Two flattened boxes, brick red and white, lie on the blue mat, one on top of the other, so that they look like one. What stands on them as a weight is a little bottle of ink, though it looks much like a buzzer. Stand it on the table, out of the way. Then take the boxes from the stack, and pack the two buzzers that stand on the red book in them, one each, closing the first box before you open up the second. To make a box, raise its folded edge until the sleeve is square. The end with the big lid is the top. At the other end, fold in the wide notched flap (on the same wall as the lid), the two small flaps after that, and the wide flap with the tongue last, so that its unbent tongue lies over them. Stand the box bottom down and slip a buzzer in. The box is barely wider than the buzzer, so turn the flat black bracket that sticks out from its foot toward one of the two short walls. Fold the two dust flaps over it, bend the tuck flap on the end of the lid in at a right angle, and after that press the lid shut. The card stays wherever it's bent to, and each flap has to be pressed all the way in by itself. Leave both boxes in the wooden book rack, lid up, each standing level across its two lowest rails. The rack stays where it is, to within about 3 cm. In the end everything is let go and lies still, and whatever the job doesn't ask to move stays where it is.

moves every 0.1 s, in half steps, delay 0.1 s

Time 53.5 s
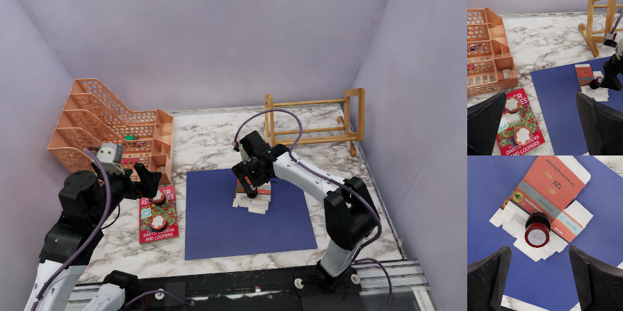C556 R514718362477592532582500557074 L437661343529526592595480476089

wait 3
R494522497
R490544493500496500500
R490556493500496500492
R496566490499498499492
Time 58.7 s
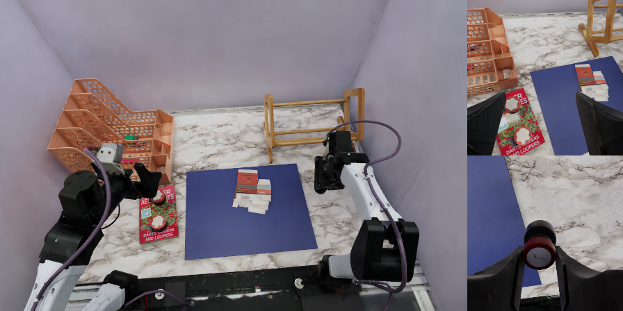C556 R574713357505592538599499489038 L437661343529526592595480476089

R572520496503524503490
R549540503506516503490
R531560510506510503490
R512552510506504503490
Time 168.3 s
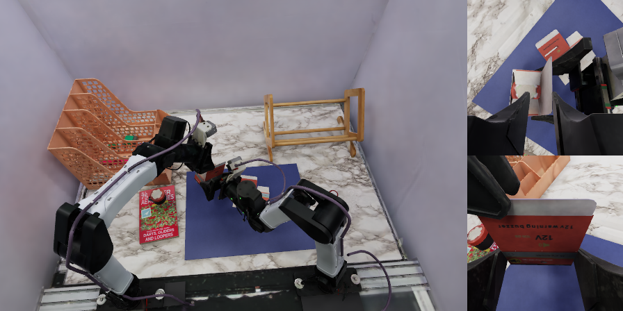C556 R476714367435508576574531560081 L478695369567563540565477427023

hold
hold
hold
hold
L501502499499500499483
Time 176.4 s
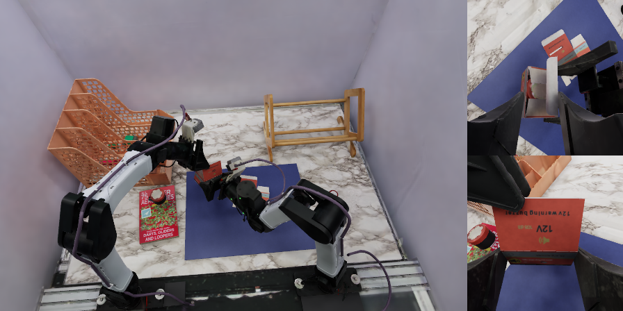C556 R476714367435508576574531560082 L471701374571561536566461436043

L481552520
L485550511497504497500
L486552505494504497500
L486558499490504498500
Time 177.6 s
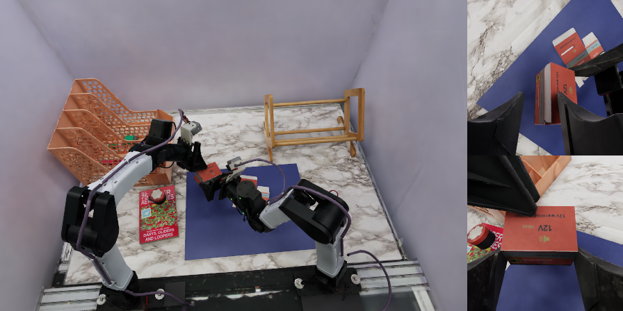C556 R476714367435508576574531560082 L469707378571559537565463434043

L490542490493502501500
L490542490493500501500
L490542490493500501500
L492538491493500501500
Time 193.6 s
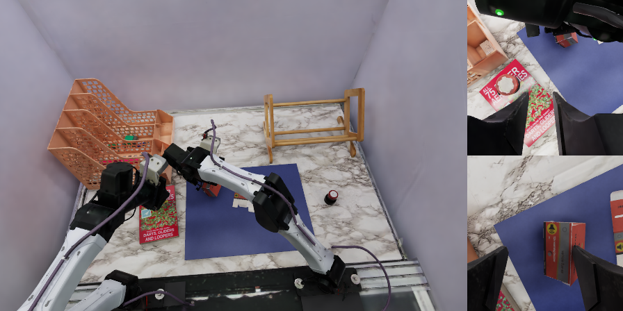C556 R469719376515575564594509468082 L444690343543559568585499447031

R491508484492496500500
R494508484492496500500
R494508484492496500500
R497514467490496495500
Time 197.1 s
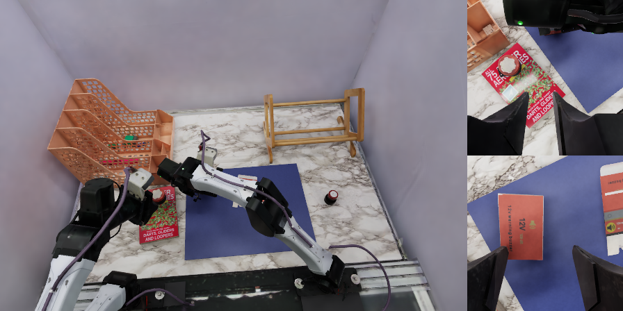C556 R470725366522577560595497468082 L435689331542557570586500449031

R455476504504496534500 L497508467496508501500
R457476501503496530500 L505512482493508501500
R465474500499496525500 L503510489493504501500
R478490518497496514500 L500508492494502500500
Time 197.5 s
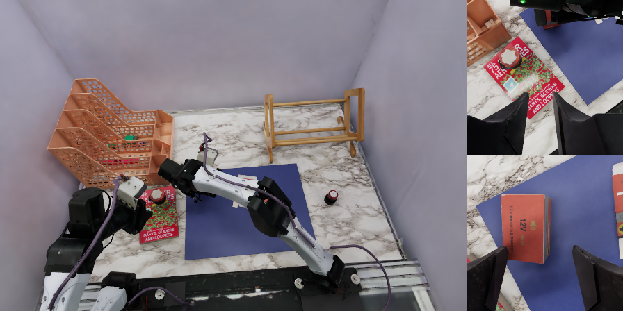C556 R468726367517576562595505468082 L434688326543556571585500448031

R491508538497496506500 L502508493
R498518545496496498500 L500506494
R501528548494496497500 L500504497
R504530551495498494500
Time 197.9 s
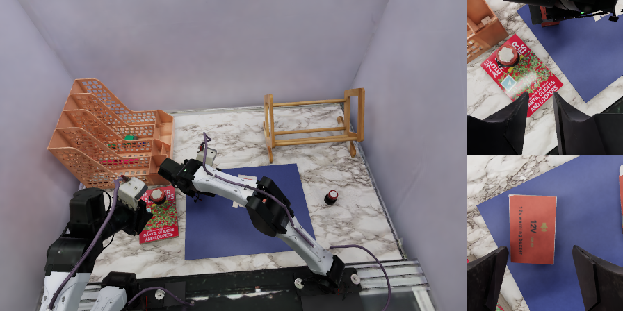C556 R467729369517577562595503469082 L434689326544557569585499447031

R508524547495498494500
R499506537
R500494524
R498484515
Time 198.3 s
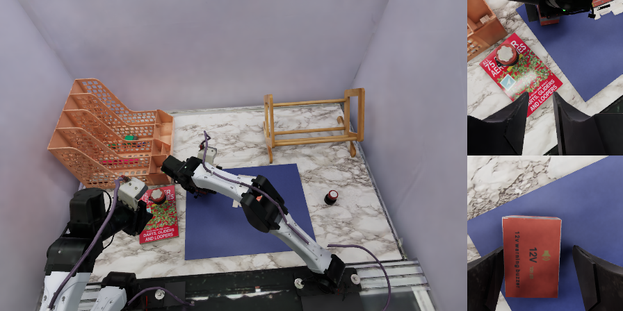C556 R469735374521577560595498469082 L434690325544558569585499447031

R495480515
R495480515500500506480
R495480515500500506480
R494484514500500506486
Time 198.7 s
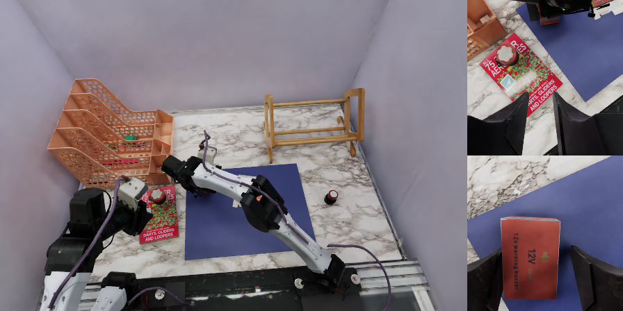C556 R469734374521577560595498470070 L434690325544558569585499447031

R500496508
R501506501
R499506496
R496506496
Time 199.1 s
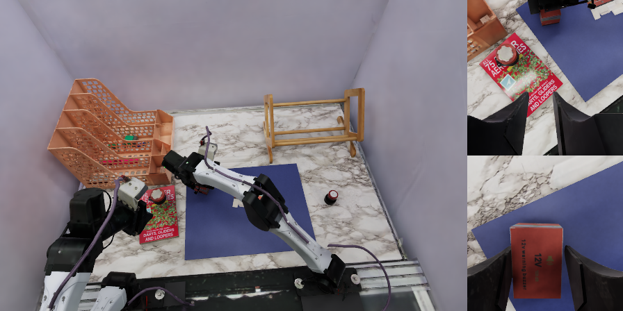C556 R469732376520577560595499469063 L434690325544558569585499447031

R489504488500500503482
R484500482503500503482
R484500482503500503487
R489500488503500503491
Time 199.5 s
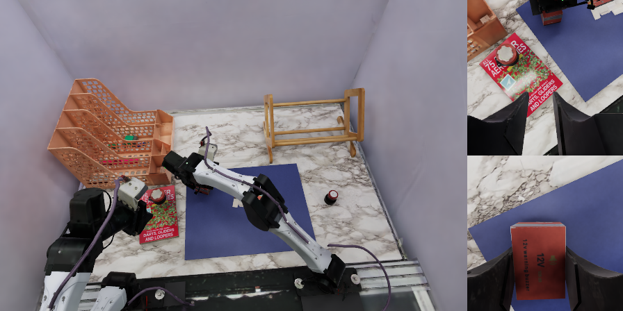C556 R469733376520578559595499470055 L434690325544558569585499447031

R492470483504500504491
R494440476505500506491
R497412470505500509490
R497406470507500510490
R515390469507500507490
R535378473505500506490
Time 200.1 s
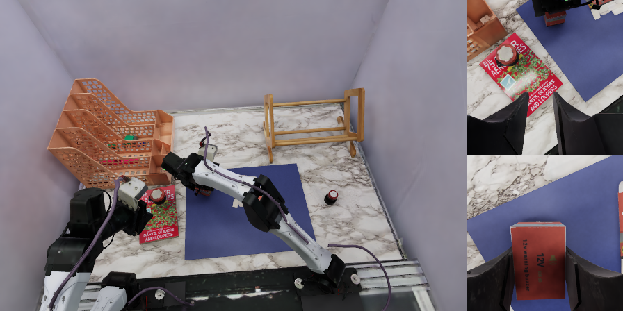C556 R470731373521579558595496470055 L434690325544558569585499447031

R539392477504500504490
R560410483504496504490
R575430490504492507490
R578446496504490507490
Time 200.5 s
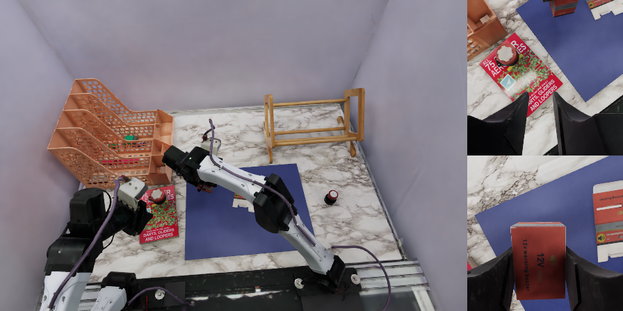C556 R475719370520579559596497472055 L434690325544558569585499447031

R576442514509492513490 L523508498507504505500
R570442525513490518490 L548516496512508508500
R574454518512488513490 L567522496518512511500
R550462513511488512490 L547510503515502508500
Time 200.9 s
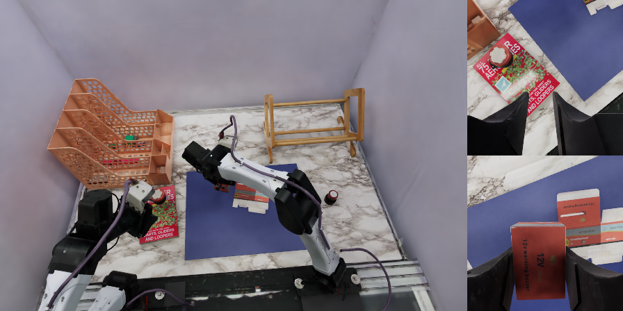C556 R490716369519580557597496475055 L439693324547559565580501441031

R550460516511488512490 L536508516518494508494
R555464515511486512490 L539512518518492511494
R575468510511486509490 L558530509516500515500
R559464511511490509490 L544522509512496510500
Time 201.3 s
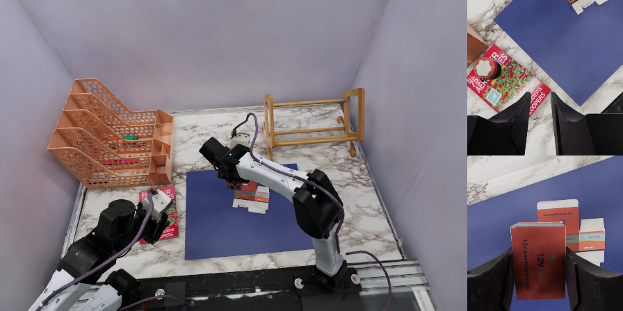C556 R501714370515580558598496479055 L448697322550558565574510434025

R555458515512488510490 L538514514517492509500
R555462515512486510490 L540506517521492505500
R573474509510484507490 L559512508524500508500
R560474509511488506490 L548508508518500505500
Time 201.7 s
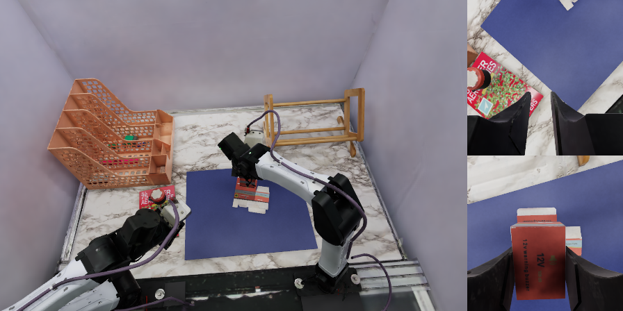C556 R512712371512580559599497484055 L456703320549559564569518430025

R559468514512488508490 L542506510518500505495
R555468515514486509490 L542500510521500505495
R572474513511484506490 L552504503524506505500
R559474511511488506490 L545502502520506504500
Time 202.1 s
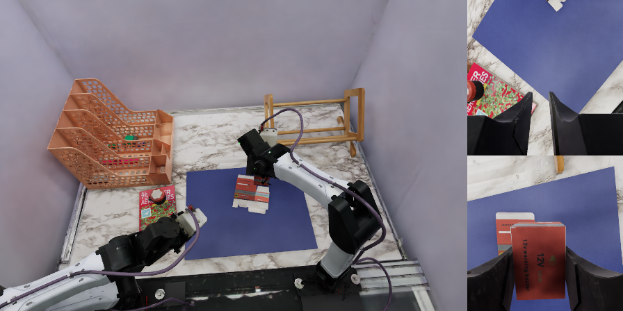C556 R523710372510580559599497488055 L464707319549559564564526427021

R556472516512486508490 L522494509517500501500
R553474519512484508490 L506484516513494499500
R570478520511484506490 L504476513513496496500
R557478518513488505490 L502478509510496496500
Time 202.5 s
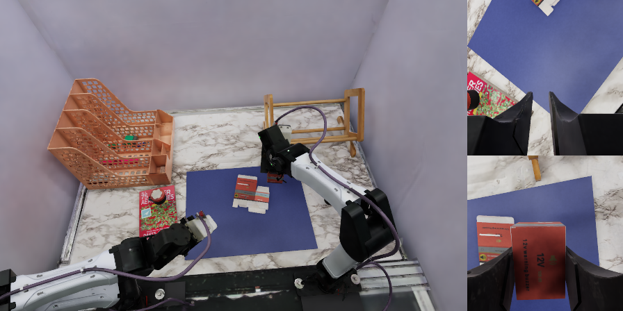C556 R535709374507581559600498491055 L468710319549559564561530426021

R551474523513486505490 L502480509510498496500
R550472527515484505490 L501482507509498498500
R564474534514484506490 L501486504506498497500
R554474529515488505490 L501492501
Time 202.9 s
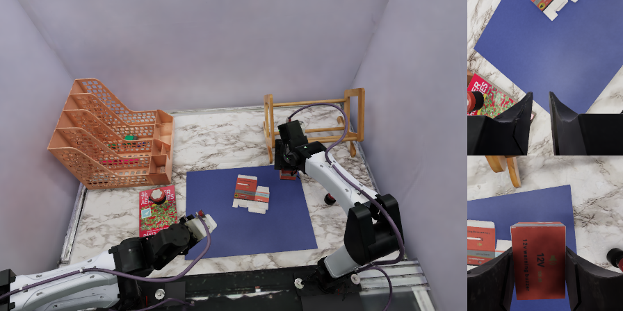C556 R546708377505581559600498495055 L468708320549556567562532428021

R548474534515486505490 L500496500
R544474541514484503490 L500496500
R555474553514484503490
R550472554514488503490
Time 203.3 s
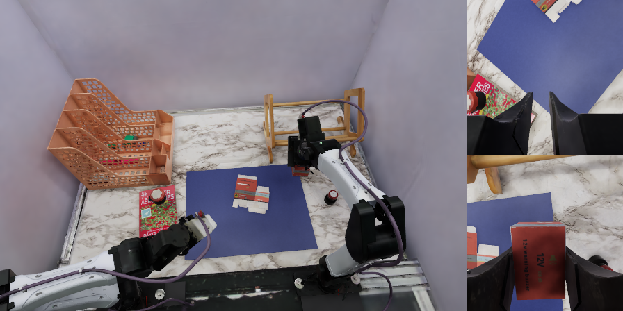C556 R556707379503581558600499498055 L468708320549555568562533429021

R550472560514486503490
R549474556513484505490
R561474558513484505490
R548476546511488503490
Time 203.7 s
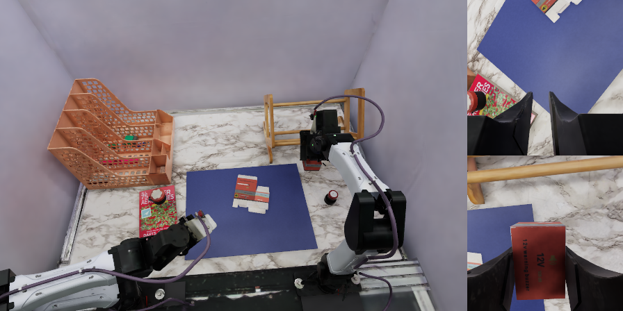C556 R567707385501581558600499500055 L468708320549555568562533429021

R546476544511486503490
R544476544510484502490
R557474553511484503490
R549478544510488502490
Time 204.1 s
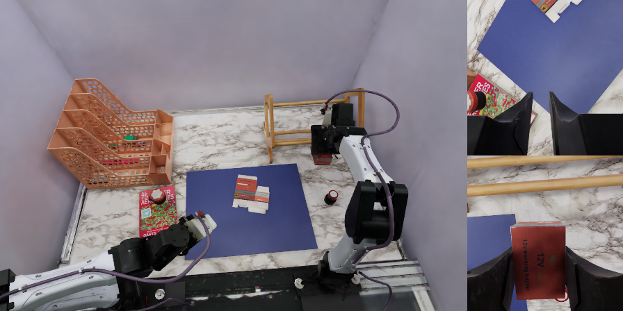C556 R577706391498581558600500503055 L468708320549555568562533429021

R545480551510488502490
R536480559508486503490
R541476577511486503490
R533478559511490503490
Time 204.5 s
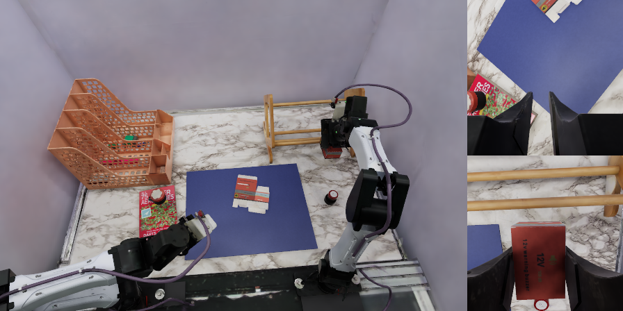C556 R586706398497581558600500506055 L468708320549555568562533429021

R510482561508492503490
R483484570508492503490
R469480596508492503490
R469484581508494503490
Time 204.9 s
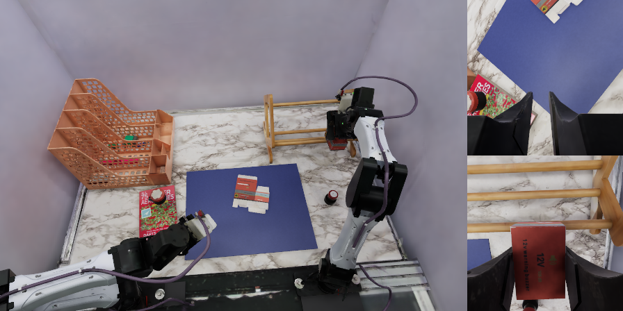C556 R591706408496581559600500507055 L468707320549555568562533429021

R464490579506496503490
R470490571
R479484577507504502490
R482488569507504502490
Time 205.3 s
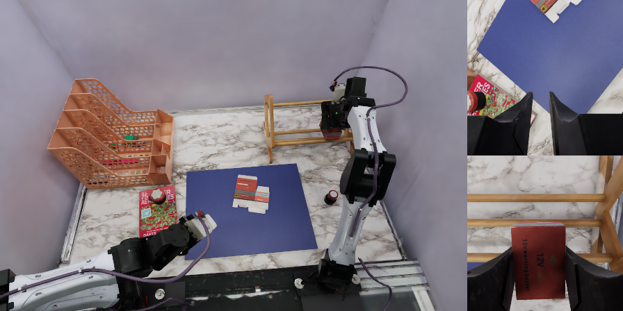C556 R589706420494580559600500510055 L468707320549555568562533429021

R480490540504504502490
R485494531510502502490
R488494528514502501490
R492492532517502501490
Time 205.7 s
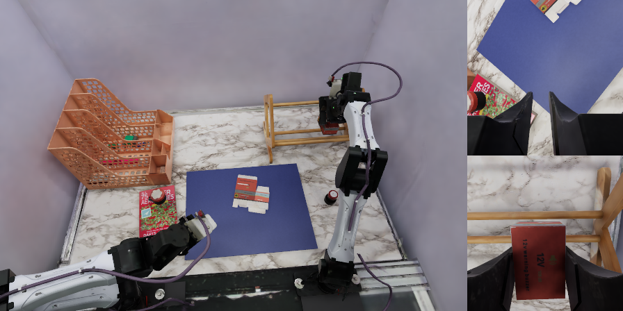C556 R589708426495581559600500508055 L468707320549555568562533429021

R493496537518500499490
R493496537518500499490
R494502538518500499490
R494504535518500499490
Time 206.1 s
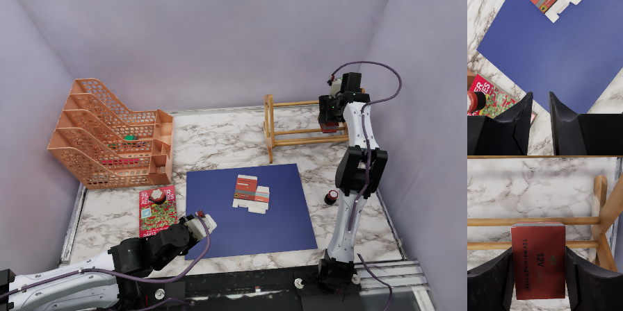C556 R589708428496578562600499508055 L468707320549555568562533429021

R496506537518500499490
R494504532516500499490
R493496528516500499490
R492494524514500501490
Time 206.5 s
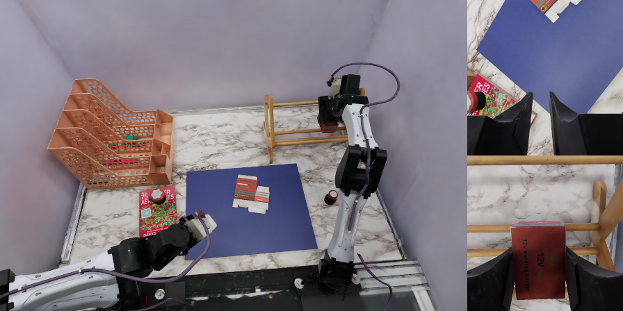C556 R590710430496576564600498508055 L468707320549555568562533429021

R492496521511500500490
R491494517510500502490
R489492518511500500490
R491492517510500502490
